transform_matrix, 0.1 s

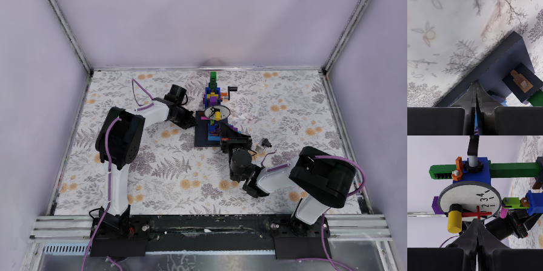R 307 -53 185, 100 1 0, 0 0 -100, 0. L 423 61 28, 39 -30 -87, 70 -52 49, 0. Camera -192 20 958, 51 0 -86, -1 -100 0
right matrix: 0.008 0.002 1.000 0.307 -1.000 0.004 0.008 -0.053 -0.004 -1.000 0.002 0.185; gripper: 0.000
left matrix: 0.600 0.699 0.389 0.423 0.800 -0.521 -0.298 0.061 -0.006 0.490 -0.872 0.028; gripper: 0.000

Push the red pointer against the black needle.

right matrix: 0.008 -0.001 1.000 0.316 -1.000 0.000 0.008 -0.052 0.000 -1.000 -0.001 0.183
left matrix: 0.604 0.722 0.336 0.409 0.797 -0.551 -0.249 0.068 0.005 0.418 -0.909 0.002
